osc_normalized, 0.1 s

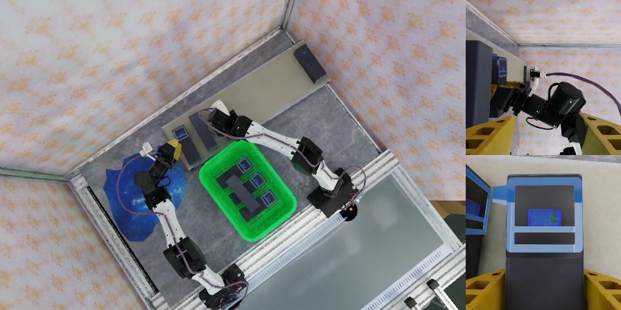R 503 -145 83, 44 -5 -90, -8 -100 1, 55. L 525 61 222, 28 -96 -5, 2 -4 100, 53. Camera 241 35 1424, 10 -9 -99, -66 -75 0

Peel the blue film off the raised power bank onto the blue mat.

[-0.004, 0.003, 0.000, -0.005, 0.017, 0.007, 0.71, -0.004, -0.025, -0.001, 0.000, 0.000, -0.005, -0.13]
